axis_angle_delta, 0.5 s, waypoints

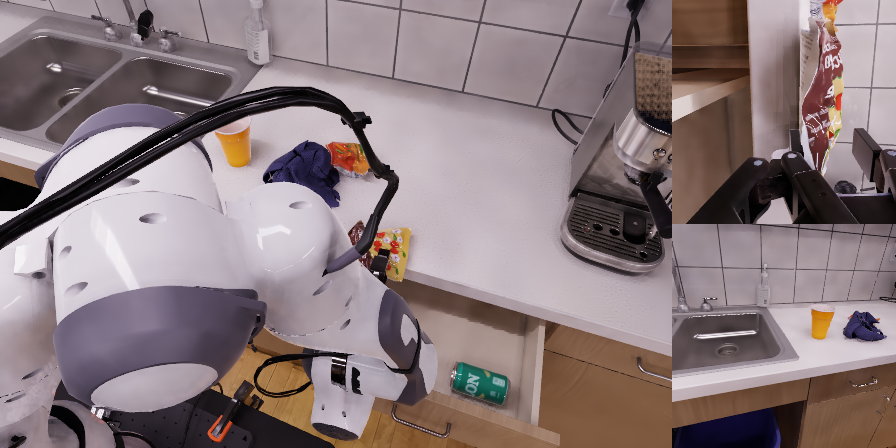R 505 -275 208, 98 12 -14, 14 2 99, 42. Camera 3 -385 942, 59 24 -77, 38 -92 0

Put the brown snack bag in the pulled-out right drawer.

position: -0.1 0.0 -0.1; rotation: 0.99 -0.02 0.16 0.2; gripper: 1.9
